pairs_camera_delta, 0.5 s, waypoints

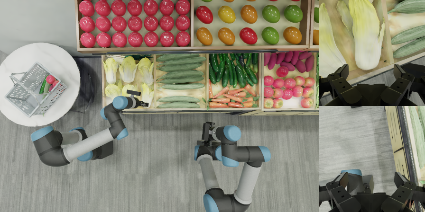R 274 176 1148, -26 17 95, 15 -96 21, 85. L -124 -22 1316, 36 -1 93, 92 20 -35, 85. Camera 1651, 0 -14 -99

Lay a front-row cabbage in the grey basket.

R: position x=+0 y=+0 z=+0 grip=+1 | L: position x=+8 y=+1 z=+60 rotation rx=+3.0 ry=+4.3 rz=+6.4 grip=+1
